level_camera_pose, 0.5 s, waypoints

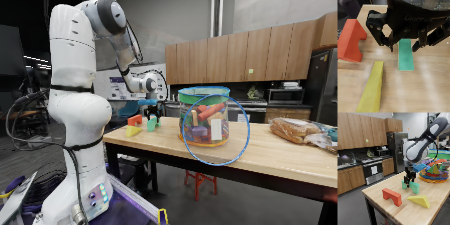R -124 254 883, -1 100 -2, 94 0 -34, 70. Camera 308, -1 21 98, 100 4 0
R469563471499600498594500466070

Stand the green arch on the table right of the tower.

R470564472499600500594500466069
